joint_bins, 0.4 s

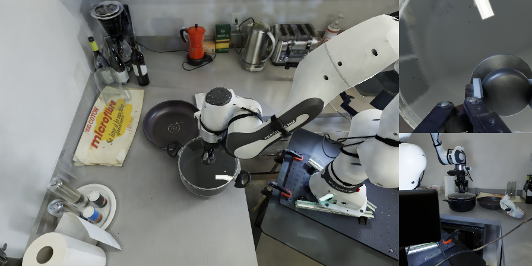R joints 18 4 0 -137 -3 145 13, 484 166 168, 5 0 -100, -14 99 0, 46. Camera 319 554 921, 27 -51 -82, -89 -47 0

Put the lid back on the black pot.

128 133 128 127 128 134 128 19
